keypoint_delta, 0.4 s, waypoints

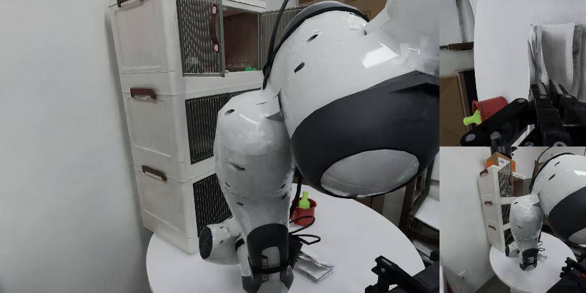R 195 536 643, 74 49 46, -41 87 -26, 9. Camera 596, -2 29 96, 100 6 0

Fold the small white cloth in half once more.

R477481499527488478473551473
